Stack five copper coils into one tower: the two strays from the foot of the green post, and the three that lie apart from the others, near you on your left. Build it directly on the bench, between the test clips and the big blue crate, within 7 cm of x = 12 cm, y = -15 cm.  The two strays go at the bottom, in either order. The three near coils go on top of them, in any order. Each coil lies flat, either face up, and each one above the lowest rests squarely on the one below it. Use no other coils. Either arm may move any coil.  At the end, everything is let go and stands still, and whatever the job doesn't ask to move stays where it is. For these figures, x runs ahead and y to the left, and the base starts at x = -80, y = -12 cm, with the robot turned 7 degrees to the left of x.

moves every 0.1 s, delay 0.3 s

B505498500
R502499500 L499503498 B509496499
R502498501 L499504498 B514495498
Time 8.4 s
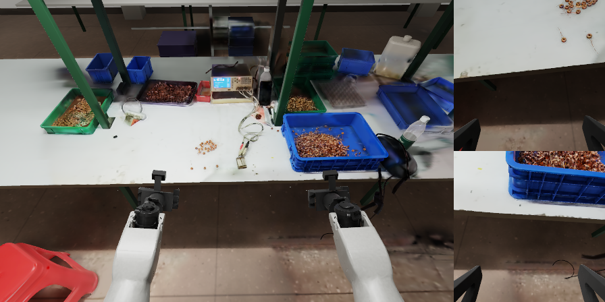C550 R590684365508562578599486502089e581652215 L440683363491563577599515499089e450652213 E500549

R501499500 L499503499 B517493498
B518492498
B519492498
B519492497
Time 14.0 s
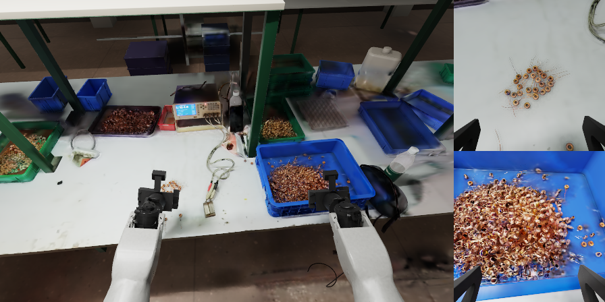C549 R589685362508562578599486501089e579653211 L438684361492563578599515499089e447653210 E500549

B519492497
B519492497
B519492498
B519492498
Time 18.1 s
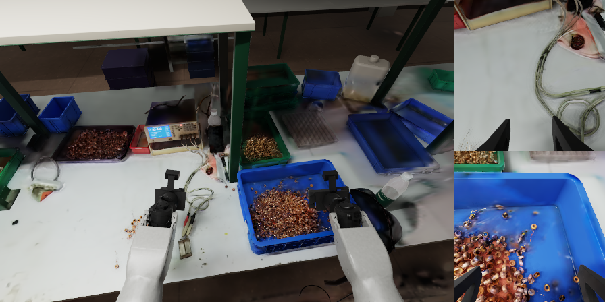C549 R589685361509562578599486500089e578653211 L452685364498563578599511493036e451653213 E500549

L536500507500503497500
L535501507499503497500
L532501507500502498500
L533500507500502498500
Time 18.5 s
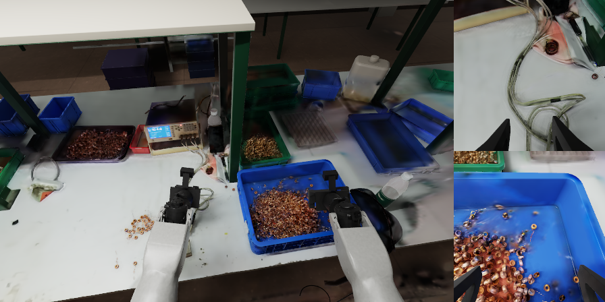C549 R589685361509562578599486500089e578653211 L465686366503564577599507490036e457654215 E500549

L532501506500502497500
L527501505500502498500e504499508
L521499505500501498500e499499508
L517499505
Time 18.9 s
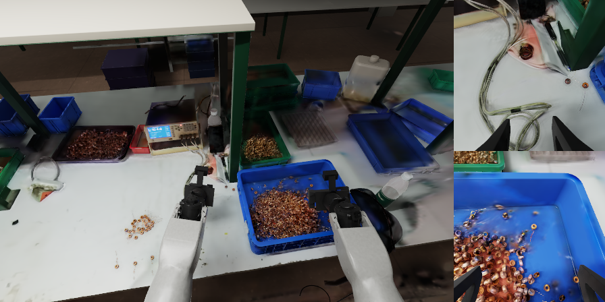C549 R589685361509562578599486500089e578653211 L480687368509564576599503486036e462653218 E500549

L508500505500501500500
L508500503
L508500502
L508500502500501499500
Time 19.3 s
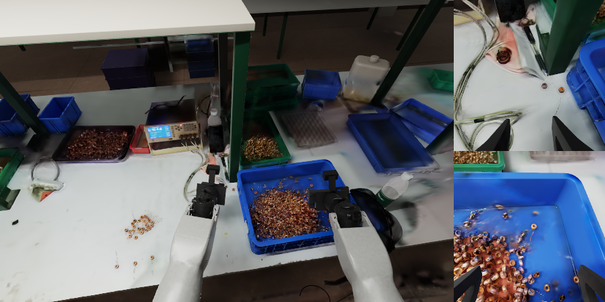C549 R589685361509562578599486500089e578653211 L487687369512564576599501484036e464653220 E500549

L509500502e494500504
L509499503e493500505
L508499503
L499499502
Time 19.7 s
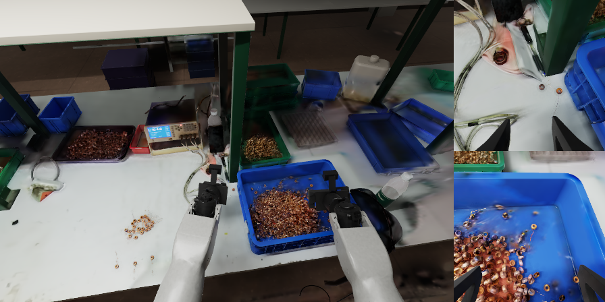C549 R589685361509562578599486500089e578653211 L490688370512564576599500484036e464653221 E500549

L498500501
hold
hold
L501510505502497501489
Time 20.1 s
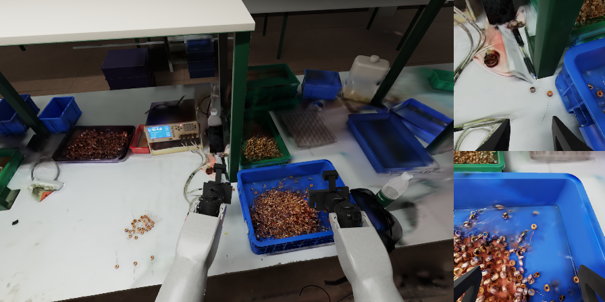C549 R589685361509562578599486500089e578653211 L494687370514564576598500482036e464653223 E500549

L503520510504495502489
L506530512504493503495
L511531514505492503500
L512526513505493502500e510497515
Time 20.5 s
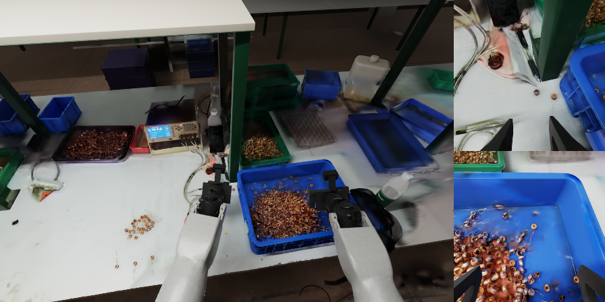C549 R589685361509562578599486500089e578653211 L492690372510562578599502486028e465653223 E500549

L510523513504494501500e504497518
L505522514504496502500
L497518516504495502500
L502516511502496502500
